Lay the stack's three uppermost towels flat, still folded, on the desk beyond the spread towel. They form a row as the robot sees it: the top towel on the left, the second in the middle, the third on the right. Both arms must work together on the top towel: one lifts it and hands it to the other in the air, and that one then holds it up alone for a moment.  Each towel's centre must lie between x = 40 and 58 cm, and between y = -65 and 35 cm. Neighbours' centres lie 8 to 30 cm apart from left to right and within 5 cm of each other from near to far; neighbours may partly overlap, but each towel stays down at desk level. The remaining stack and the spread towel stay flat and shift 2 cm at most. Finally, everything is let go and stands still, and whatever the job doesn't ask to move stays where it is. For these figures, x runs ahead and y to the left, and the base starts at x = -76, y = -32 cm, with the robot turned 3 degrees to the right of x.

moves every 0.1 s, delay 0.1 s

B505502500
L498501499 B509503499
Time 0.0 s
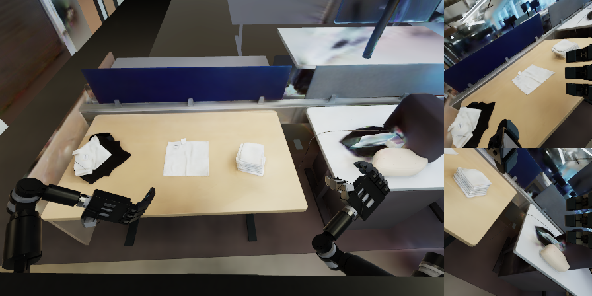C549 R622685370482576563402489484114e613644263 L395696356472535589596506528114e380643268 E500548

L498502498 B514505498
L499501499 B518506497
B519506497
B519507497
B519507497
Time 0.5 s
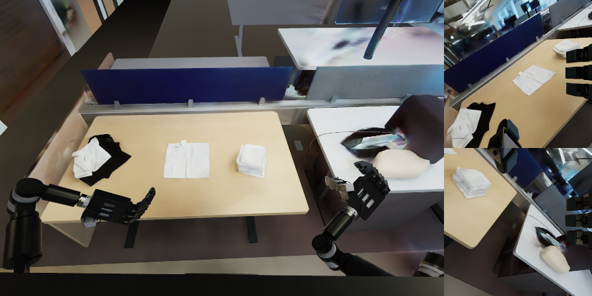C549 R622684371483576563402489486114e611644263 L395695359473535590596506527114e378643272 E500548

B519507496
B519507496
B519506496
B519506496
B519506497
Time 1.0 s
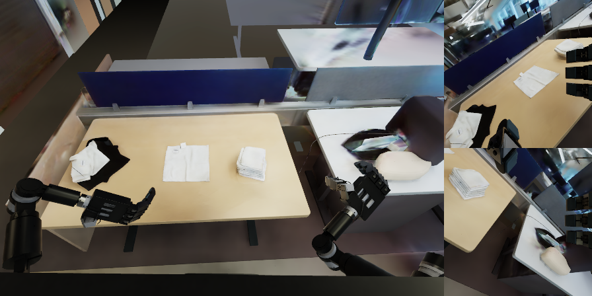C549 R625687368483576563402489486114e614647261 L398698358473535590596506527114e381646270 E500548

B519507497
B519507496
B519507496
B519507496
B519507496
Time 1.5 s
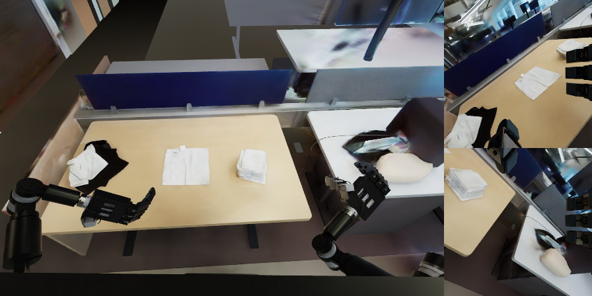C549 R622680372482576563402489484114e613639264 L395691358472535589596506528114e380638269 E500548

B519507497
B519507497
B519506496
B519506496
B519506496
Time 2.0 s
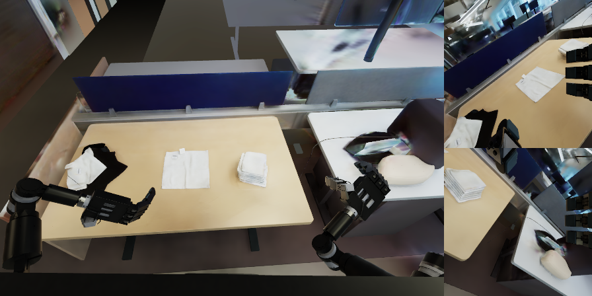C549 R625688372482576563402489484114e616647264 L398699358472535589596506528114e383646269 E500548

B519507496
B519507496
B519507497
B519507497
B519507496
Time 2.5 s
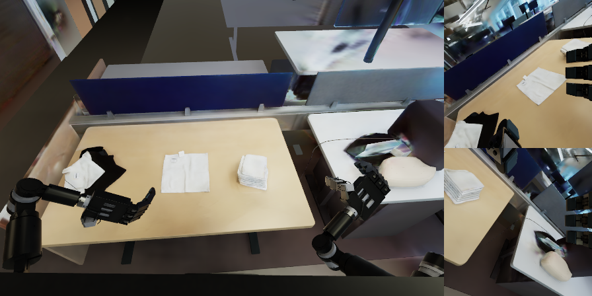C548 R624687370482576563402489484114e615646262 L397698356472535589596506528114e382646268 E500548

B519507496
B519507496
B519507496
B519507496
B519507496
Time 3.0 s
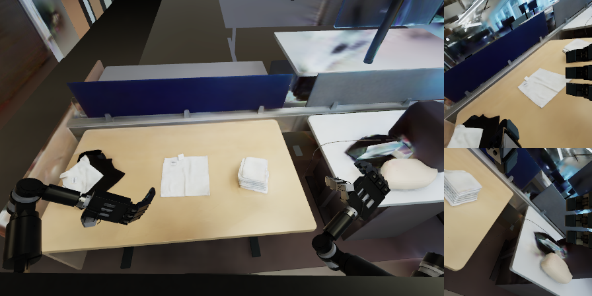C549 R622687371482576563402489485114e613646263 L395698358472535589596506527114e380645270 E500548

B520506497
B520506497
B519506496
B519507496
B519507496
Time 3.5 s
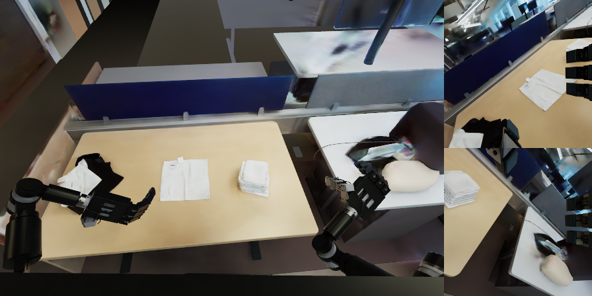C549 R624685369482576563402489485114e615644262 L397696356472535589596506527114e382644268 E500548

B519507496
B519507496
B519507497
B519507497
B519507496
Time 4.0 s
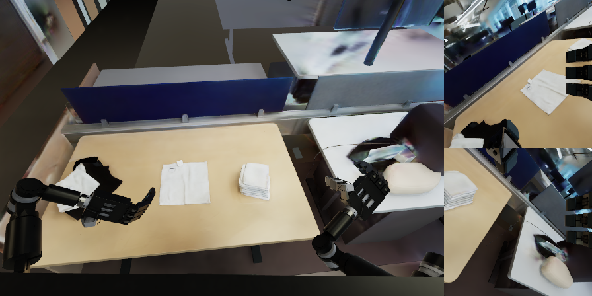C549 R623686371482576563402489484114e614645263 L396697357472535589596506528114e381645269 E500548

B519507496
B519507496
B519507496
B519507496
B519506496
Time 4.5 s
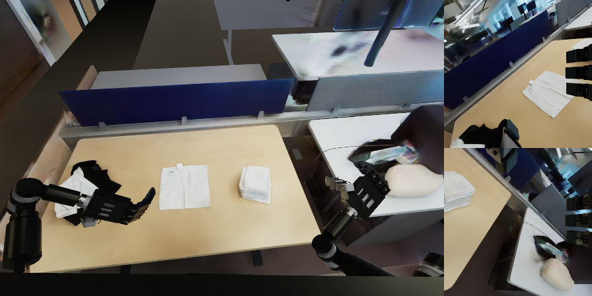C549 R621683371482576563402489485114e611642263 L394694357472535589596506528114e378642269 E500548

B519506496
B519506496
B519507497
B519507497
B519507496
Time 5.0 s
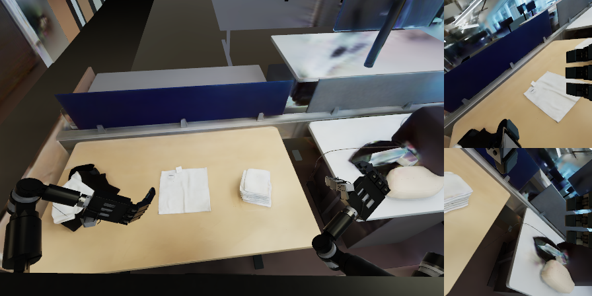C549 R620685371482576563402489485114e611644264 L393696358472535589596506528114e378644270 E500548

B519507497
B519507496
B519507496
B519507496
B519507496
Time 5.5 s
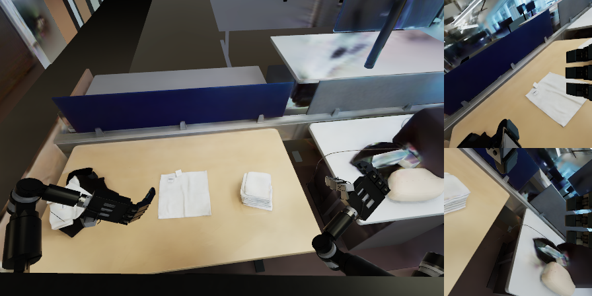C549 R623683371483576563402489486114e612643263 L395694361473535590596506526114e379642273 E500548

B519507496
B519507496
B519507497
B519507497
B519507496
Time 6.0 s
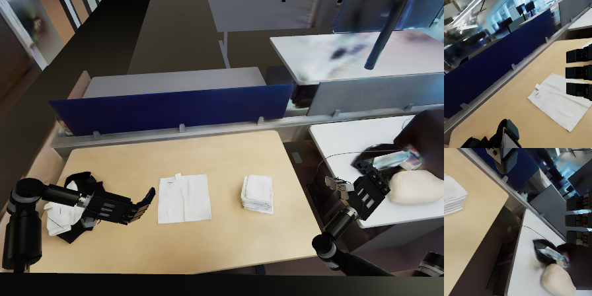C549 R619685374482576563402489485114e610644266 L392696362473535589596506527114e377644274 E500548

B519507496
B519507496
B519507496
B519506496
B519506497
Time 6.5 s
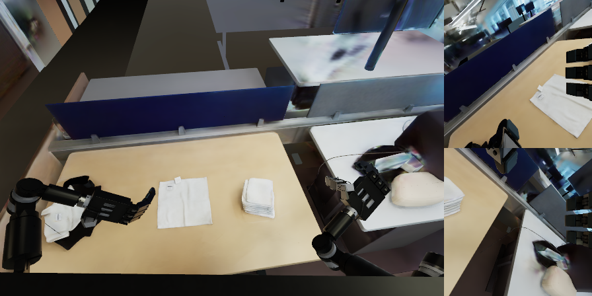C549 R619686371481576563402489484114e610646263 L392697356471535589596506528114e377645267 E500548

B519506497
B519507496
B519507496
B519507496
B519507496
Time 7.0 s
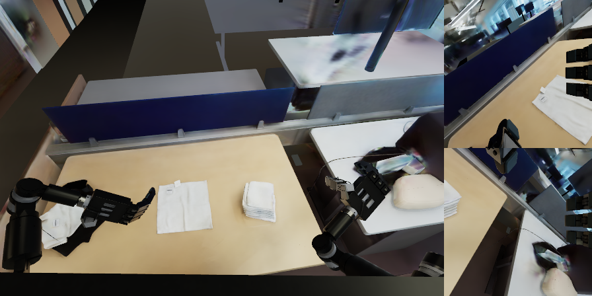C549 R623686373482576563402489484114e614646265 L396697358472535589596506528114e381645270 E500548

B519507496
B519507497
B519507497
B519507496
B519507496
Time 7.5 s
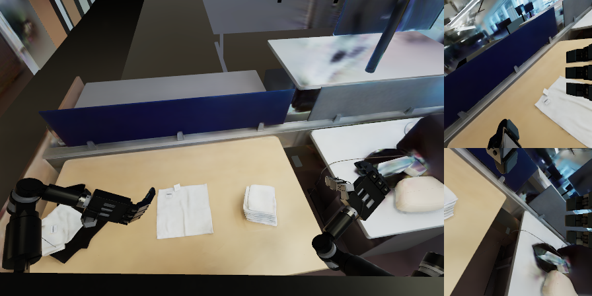C549 R623687372482576563402489484114e614646264 L396698358472535589596506528114e381645270 E500548

B519507496
B519507496
B519507497
B519507497
B519507496
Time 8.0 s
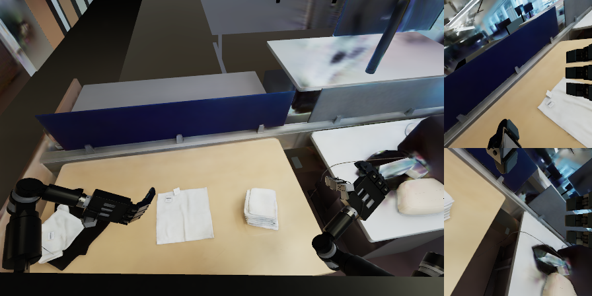C550 R622686368483576563402489486114e612645260 L395697357473535590596506527114e379645269 E500548

B519507496
B519507496
B519507496
B519507496
B519507497
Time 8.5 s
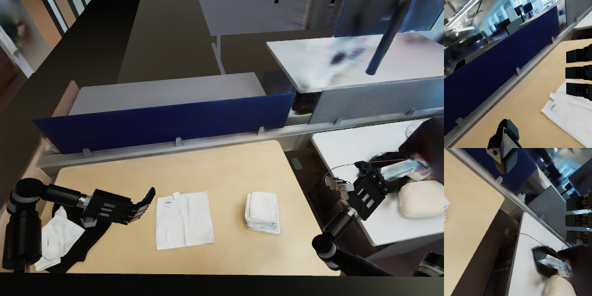C549 R619684370482576563402489485114e609643262 L392695357473535589596506527114e376643269 E500548

B519507497
B519507496
B514505497
B510503498
B505502499
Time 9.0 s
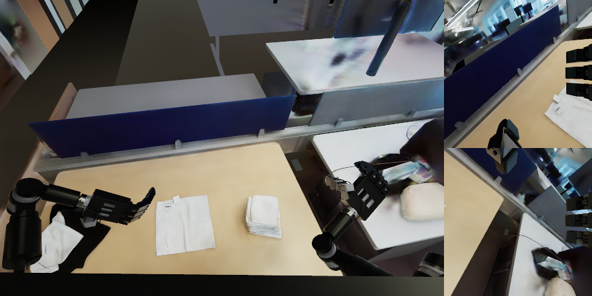C550 R624688368481576563402489483114e617647259 L397699350470535589595506529114e384646261 E500548

hold
hold
R493497498499497498500 L505495500497498497500
R486493496498493496500 L510490501494496494500
R471486493497486492490 L520478503489494489500
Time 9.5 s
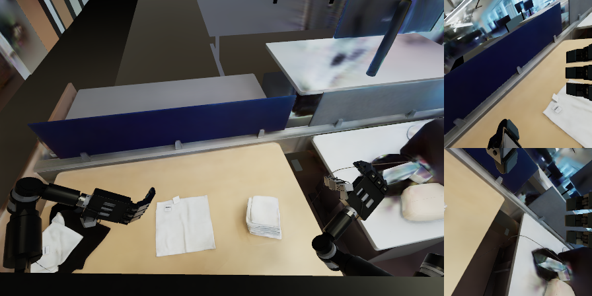C550 R621686366480577561403491479114e621647257 L399697349469541586595504532114e386646264 E500548

R462481491496481488490 L528470503485491486500
R457478490495479487496 L532465506484490484493
R457478490495479487493 L532466505484490483493
R457478489495478487496 L532465505484490483500
R457478489495478487492 L532466504484490483500
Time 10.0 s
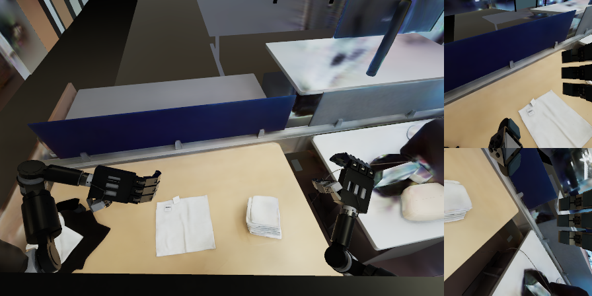C550 R599675361479587545417509444090e637643251 L414681350471573562586491551108e396643277 E500548

R457477490495478487495 L531465505484490483495e518492519
R457477490495478487492 L531466505483489483495e516493514
R457478489495479487495 L531466506484489484500
R457478490495479487493 L532466505484490484500
R456478490494478487495 L531466504484489483495
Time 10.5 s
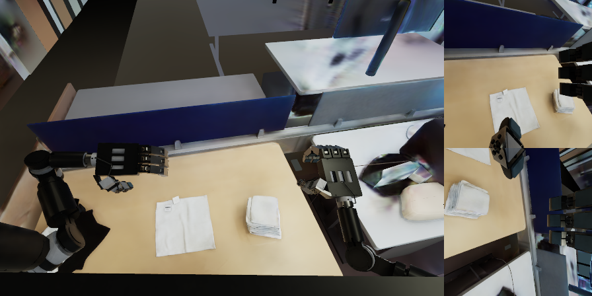C550 R575664355487595529450519416078e651636253 L431663352489595529570487570102e408639286 E500548

R456477490494478487492 L531466504484489483495e522495502
R456478490495479488495 L531467504483489484500e520496498
R457478491495479488493 L530467504484489484500
R468483493496485491500 L531467504484489483495
R476487494496490496500 L531467504483489483495
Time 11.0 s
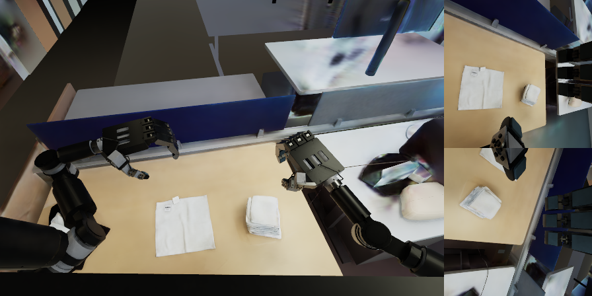C550 R555652351502598519487519403064e654635258 L447645353517598498550493586090e422635286 E500548

R488495497497495499500 L531467504483489484500e524498485
R495499498498498502500 L530468504483489484500e521500479
L530469502483489484495
L531468503483489484495
L531468503483489484500e532489476
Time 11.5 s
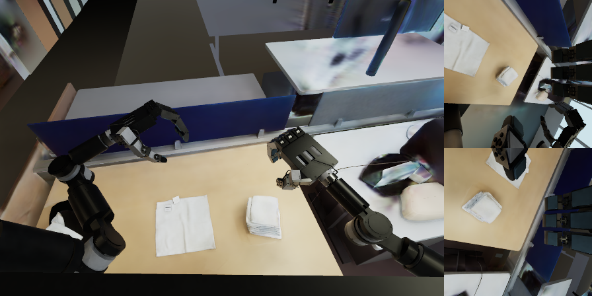C550 R551651350502599516492516402064e651637258 L463628355548584474532510594085e438631279 E500548

L530468503483489484500e528490471
L522478501488492488500
L515486501492495492500
L507493501496498496500e503501491
L502499501e495506494
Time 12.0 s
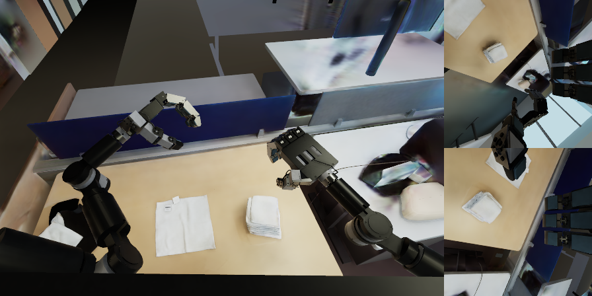C550 R552651350502599516492516402064e651637258 L473617356567566466524524594085e450626271 E500549

hold
hold
hold
R500508500e500507499 L500507500e500507500
R500514500e500514500 L500514500e500514500
R500518500e500518500 L500518500e500518500
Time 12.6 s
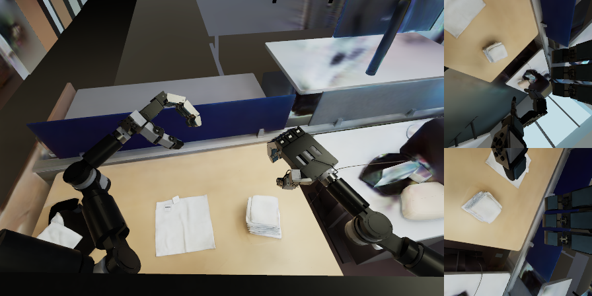C550 R552653350502599517492517402064e651638258 L473619356567567467523524594085e449628269 E500549

R500518500e500518500 L500518500e500518500
R500518500e500518500 L500518500e500518500
R500518500e500518500 L500518500e500518500
R500518500e500518500 L500518500e500518500
R500518500e500518500 L500518500e500518500
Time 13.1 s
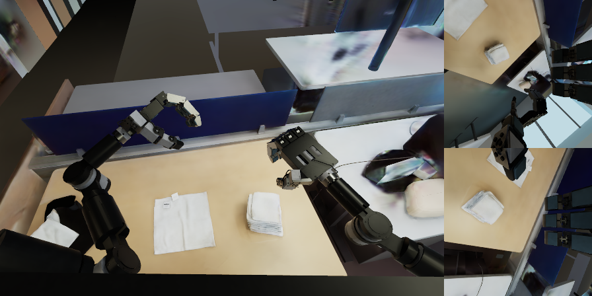C549 R548651353502599516490516402064e645637260 L469617361566567466525524594085e444627275 E500549

R500517500e500518500 L500518500e500518500
R500517500e500518500 L500518500e500518500
R500518500e500518500 L500517500e500518500
R500518500e500518500 L500518500e500518500
R500518500e500518500 L500518500e500518500
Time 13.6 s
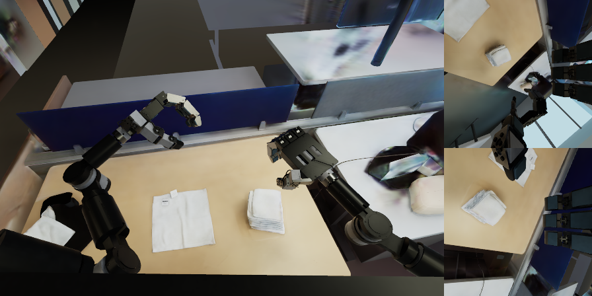C549 R550651359502599516490516402064e647637264 L471617366566567465526524594085e445627280 E500549

R499518500e500518500 L500518500e500518500
R500518500e500518500 L500518500e500518500
R500517500e501517500 L500518500e500518500
R500518500e500517500 L500518500e500518500
R500518500e500518499 L500517500e500518500
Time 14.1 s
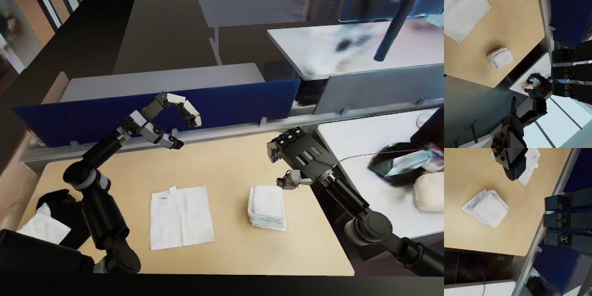C549 R551653353502599516490516402064e649639260 L472619361566566466525524594085e447629274 E500549

R500518500e500518499 L500517500e500518500
R500518500e500518500 L500518499e500518500
R500518500e501518500 L500518500e500518500
R500518500e500518500 L500518500e500518500
R500517500e500518500 L500518500e500518500
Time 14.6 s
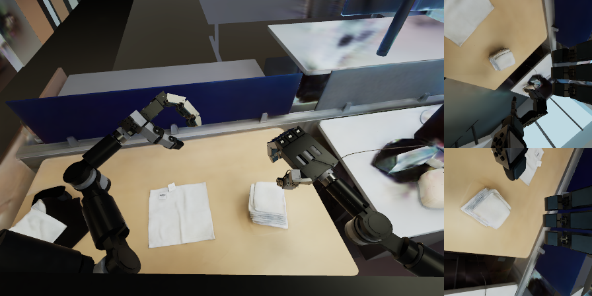C548 R550648357502599516491517402064e648634263 L471614364566567466525524594085e446624277 E500549

R500517500e500518500 L500518500e500518500
R500518500e500518500 L500518500e500517500
R500518500e500518500 L500518500e500517500
R500518500e500518500 L500518500e500518500
R500518500e500518500 L500517500e500518500
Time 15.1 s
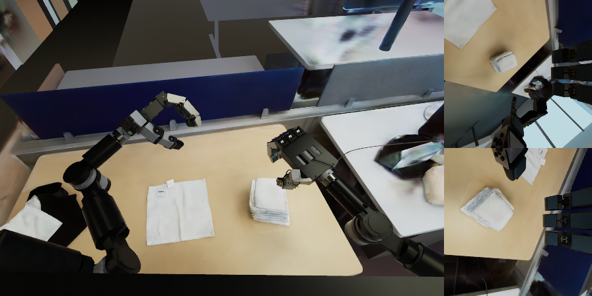C549 R552655350502599516488516402064e647640255 L473621359566567464527524593085e446631273 E500549

R500518500e500518500 L500518500e500518500
R500518500e500518500 L500518500e500518500
R500518500e500518500 L500518500e500518500
R500517500e500518500 L500518499e500518500
R500517500e500518500 L500518499e500518500
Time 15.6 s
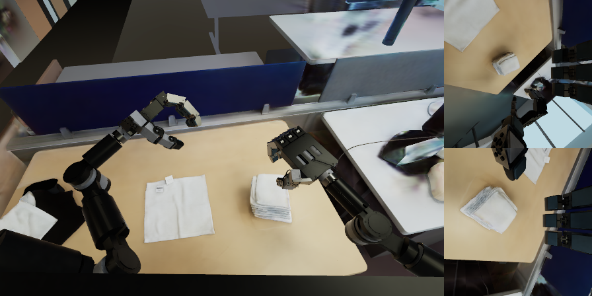C549 R550651354502599517490517402064e647637260 L471617361566567466525524594085e446627274 E500549

R500518500e500517500 L500518500e500517500
R500518500e500517500 L500518500e500517500
R500518500e500518500 L500517500e500518500
R499518500e500518500 L500518500e500518500
R500518500e500518500 L500518500e500518500
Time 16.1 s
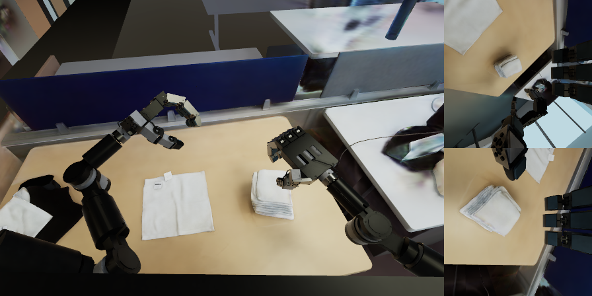C550 R550651350502599516492516402064e648637258 L471617356567567466524524594085e447627270 E500549

R500518500e501518500 L500518500e500518500
R500518500e500518500 L500518500e500518500
R500517500e500518500 L500518500e500518500
R500518500e500518500 L500518500e500518500
R500518500e500518500 L500518500e500518500
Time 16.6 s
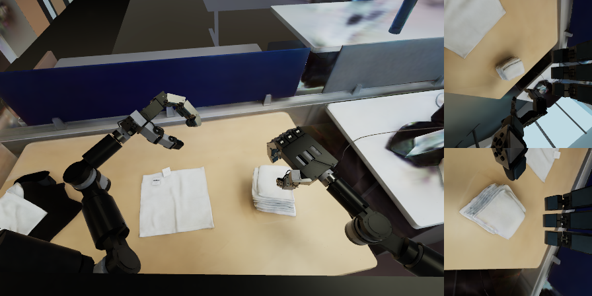C549 R544652354502599516490516402064e642637260 L466617361566567465525524594085e440627275 E500549

R500517500e500518500 L500518500e500518500
R500517500e500518500 L500518500e500518500
R500518500e500518500 L500517500e500518500
R500518500e500518500 L500517500e500518500
R500512500e500512500 L500512500e500512500
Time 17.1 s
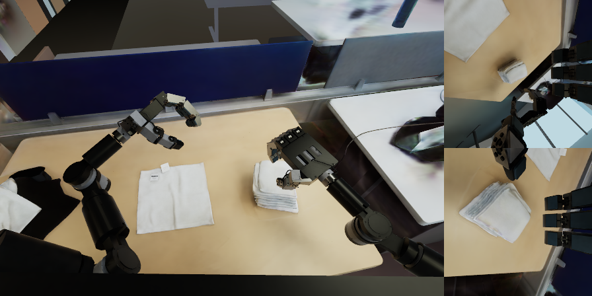C549 R549652353502599516490516402064e647636260 L471618361566567466525524594085e445627274 E500549

R500506500e500506500 L500506500e500506500
R500503500e500503500 L500503500e500503500
R500503500e500504500 L500503500e501503500
R500503500e500505501 L500503500e501504501
R500503500e501506501 L500503500e501505501
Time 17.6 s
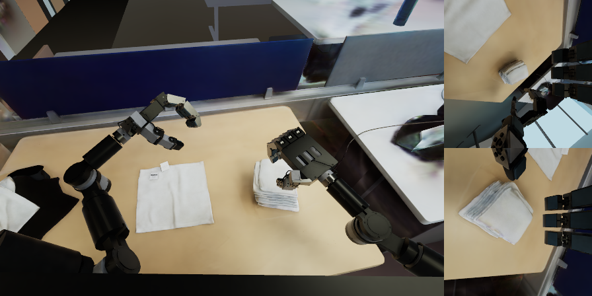C549 R552650354503599517491517402064e650634261 L473616361566566466525524594085e448625275 E500548

R499503500e500505500 L500504500e500504501
R500502500e500503500 L500503500e500503500
R500503500e501504500 L500503500e500504501
R500503500e501505501 L500503500e501504501
R500503500e501506501 L500502500e501505502
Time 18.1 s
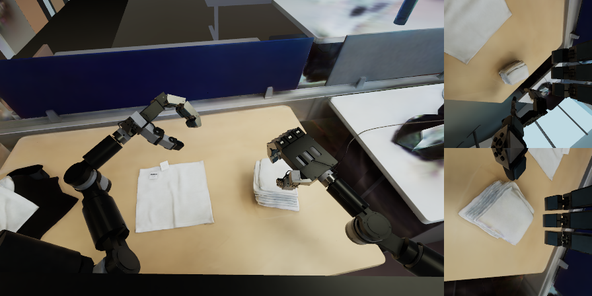C549 R552650354502599516491517402064e650634261 L473616361567566466525524594085e448625274 E500548

R499503500e500505500 L500503500e501504501
R500502500e500503500 L500503500e500503501
R500503500e501504500 L500503500e500504501
R500503500e501505501 L499503500e501505501
R500503500e501506501 L499503500e501505501
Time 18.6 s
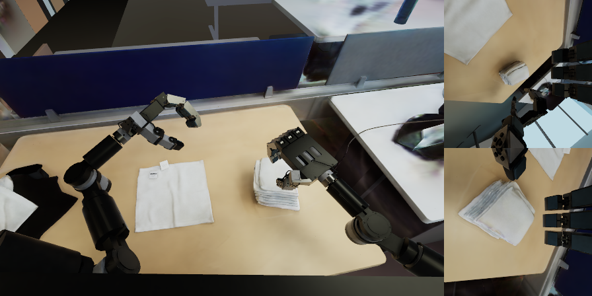C549 R550651352503599517491517402064e647635259 L471617359566566466525524594085e446626273 E500548

R500503500e501504500 L500503500e501504500
Re500502500 Le501502500
Re500502500 Le501502501
Re500502500 Le501502501
Re501502500 Le501502501
